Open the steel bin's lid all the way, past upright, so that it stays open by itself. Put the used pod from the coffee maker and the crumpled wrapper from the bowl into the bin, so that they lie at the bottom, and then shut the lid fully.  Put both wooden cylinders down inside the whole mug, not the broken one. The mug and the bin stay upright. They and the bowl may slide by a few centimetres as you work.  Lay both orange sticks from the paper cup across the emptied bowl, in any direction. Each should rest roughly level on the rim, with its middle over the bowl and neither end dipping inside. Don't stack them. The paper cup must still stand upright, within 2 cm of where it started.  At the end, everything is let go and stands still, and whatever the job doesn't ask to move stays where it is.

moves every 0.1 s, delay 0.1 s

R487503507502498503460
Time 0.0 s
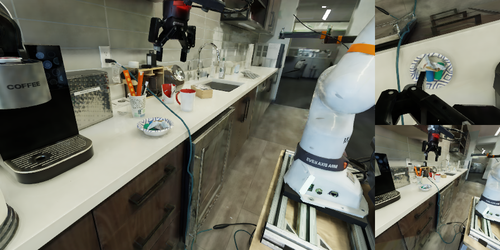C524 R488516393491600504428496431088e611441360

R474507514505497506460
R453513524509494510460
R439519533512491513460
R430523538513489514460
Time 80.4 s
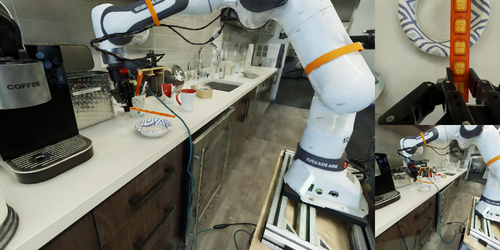C524 R445565421519598497482500402024e547472399

R504501497499501496490
R505498498500502496490
R505499498500502496490
R505500498500502496490
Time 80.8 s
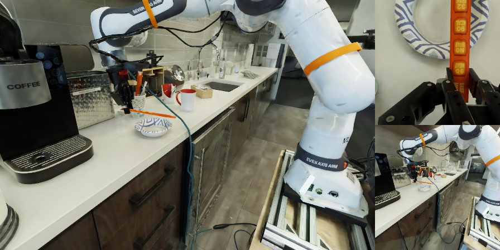C524 R445565421521598496483499402024e546473400

R503501498500502497490
R501501499
hold
hold
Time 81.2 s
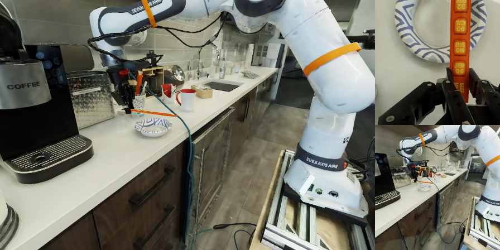C524 R446565420523597495482499402024e545474400

hold
hold
hold
hold
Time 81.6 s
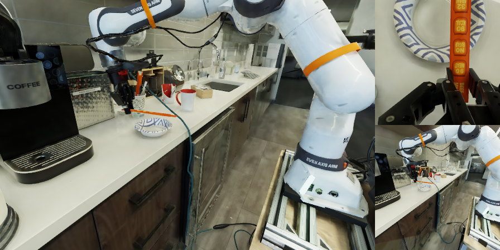C524 R445566421523597495481500402024e545475400

hold
R500511499
R499522498
R498529498
R497533498
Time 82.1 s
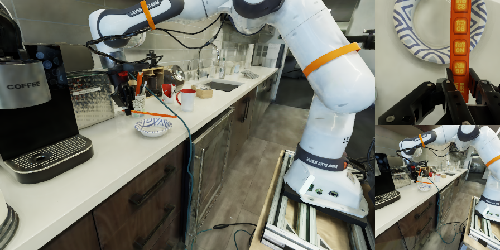C524 R446569420525597495481500402024e544476400

R496530500
R496525501501500503490
R497520502502500503490
R498517502502500503490
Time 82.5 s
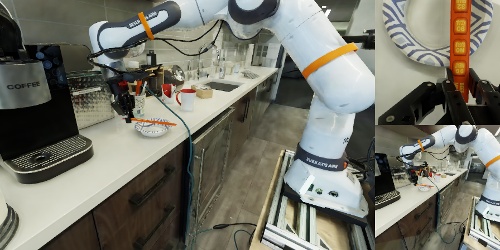C524 R445576420525597494480499402024e542479401

R498512501502499502490
R498509501502499502490
R498506501502499502490
R498505502502499503490
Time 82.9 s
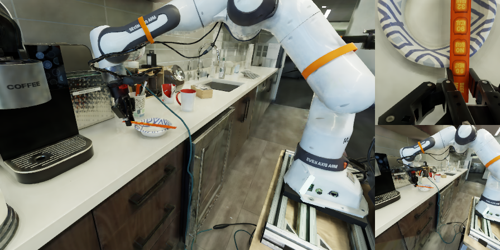C524 R445578419525597494480499402024e542479401

R498504503502499503490
R498504503502499503490
R500503502
R502502502
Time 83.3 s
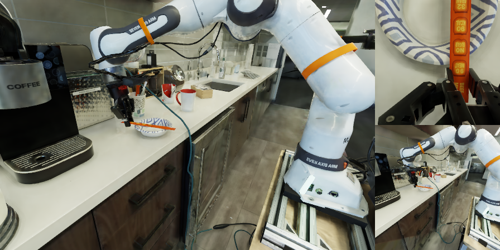C524 R444579420523597494480499402024e542479401

R503500502
R503499502
R503499502
R503499502
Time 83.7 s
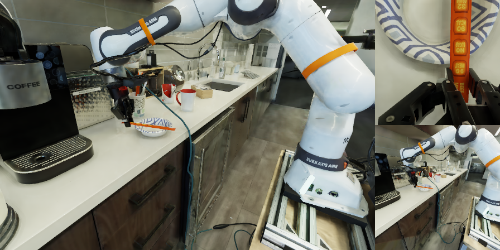C524 R444579420523597496480500402024e542479401

R502499501
hold
hold
R499499498
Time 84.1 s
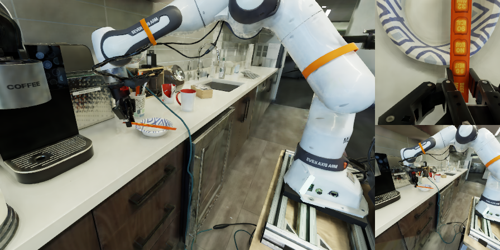C524 R445580421523597496480500402024e543478401

R498499498
R498499498500500500516
R499498499500500500516
R499498499500500500516
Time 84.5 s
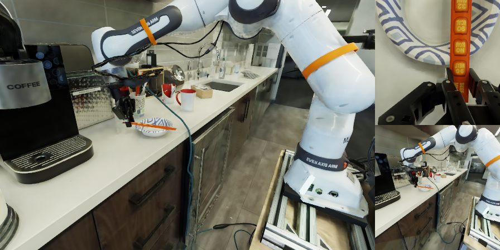C524 R445579420523597496481500402031e543478401

R499498500500500500509
R496485501
R493473502
R492461508503504501500
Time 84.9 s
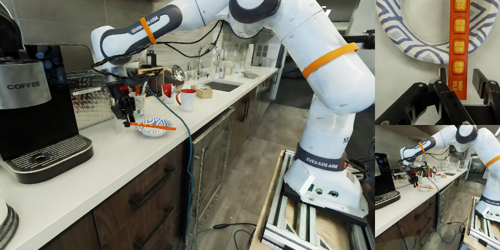C524 R444577420521598496481500402040e543477400

R492454514505507503500
R495453526512515507500
R498454537517522511500
R500456546522527514500
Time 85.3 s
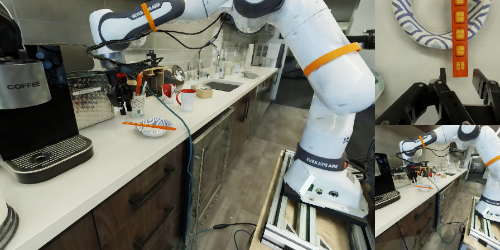C524 R440564426514599503469507405040e546472399

R503458549524529516500
R505460548524530517500
R506462546525530517500
R506466542525530517500
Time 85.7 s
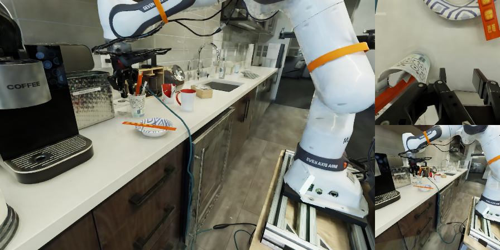C524 R439550443500597525440520423040e552464396

R506470540524530517500
R505476536524531518500
R505480535524531518500
R505486532524531518500
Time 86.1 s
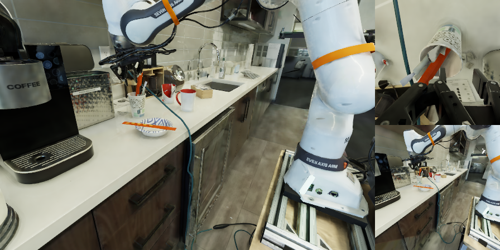C524 R439542455496587550416524452040e556460391

R504490530523530518500
R503493529523530519500
R503495529523530519500
R502498528523530517500
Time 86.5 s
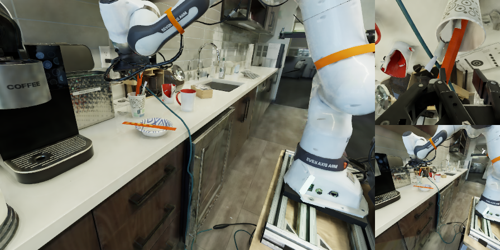C524 R441538465498572569402513484040e554460388

R502500526522529515500
R498499521518524511500
R495497517515519509500
R493496511510512505500
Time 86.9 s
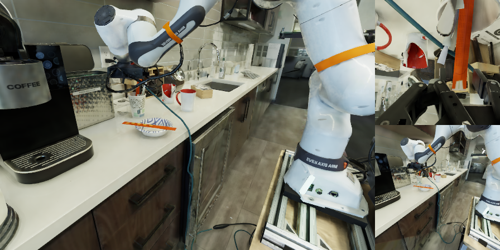C524 R444539471507560580400499510040e550463387

R493496507507508502500
R493496504505505500500
R494496502504503499500
R494497501503502499500
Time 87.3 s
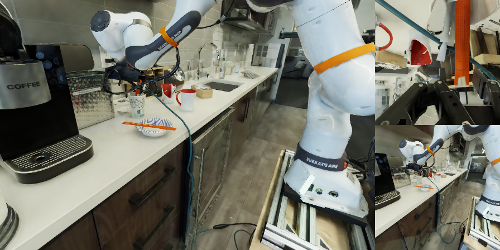C524 R443538473509557582401495514040e548466386

R495498500503502498500
R495499500502502498500
R495500500
R497501500
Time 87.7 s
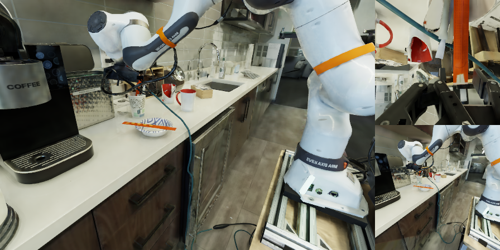C524 R442537472511555583401496516040e546467386

hold
hold
hold
R502500499
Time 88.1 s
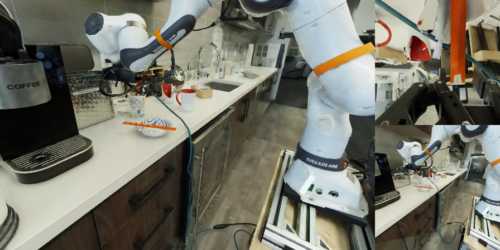C524 R441538473512554583401496516040e545468386

R502501499
R502501499
R502501499
R502501499
R502500499
hold
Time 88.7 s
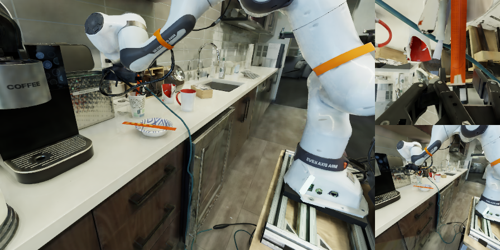C524 R441538473512555583401497516040e545468386

hold
hold
R499505510500501499500
R497512520499501497500
R497516525499501497500
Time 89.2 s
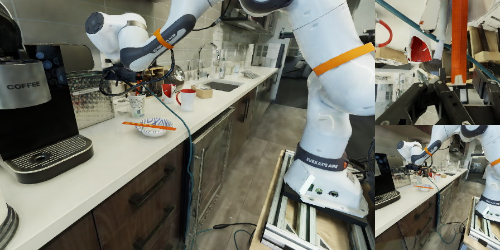C524 R442538474513555582401498517040e545469386

R495518527
R493519525
R492518522
R490514515
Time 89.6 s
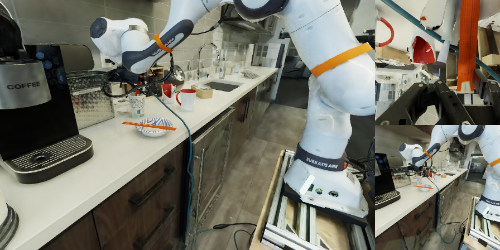C524 R444542481516555582402501519040e543471389

R489510510
R488506506
R488505504
R490504503
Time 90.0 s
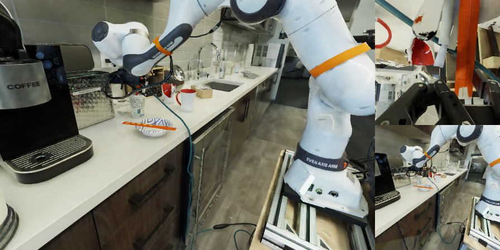C524 R443543483515555582402500518040e542473390

R494504503
R497502502
hold
hold
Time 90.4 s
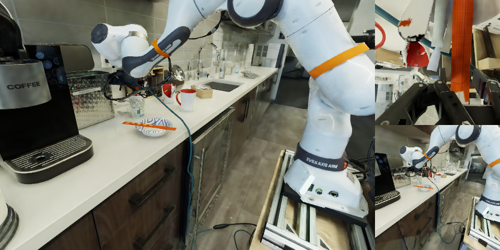C524 R441545484514555582402500517040e541475390

hold
hold
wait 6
R501500499500501500460
R501500499500501500460
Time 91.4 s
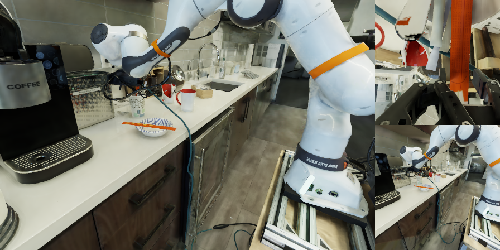C524 R441544484514555582402500517037e541475390

R501500499500501500464
R501500499500501500472
R501500499500501500476
R501500499500501500476
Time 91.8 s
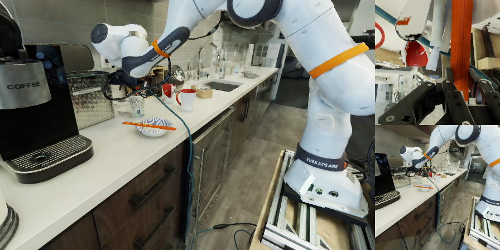C524 R441545484515555582402500518024e541475390

R501500499500501500476
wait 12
R500490503
R501479506
R502467510
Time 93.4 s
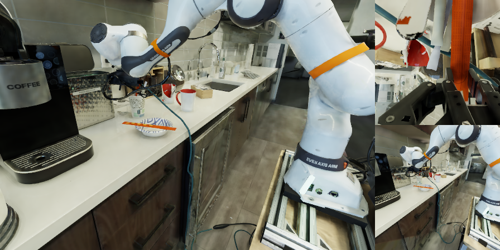C524 R441543484515555582402499519024e541475390

R504458514
R506448519
R507441523
R508437526
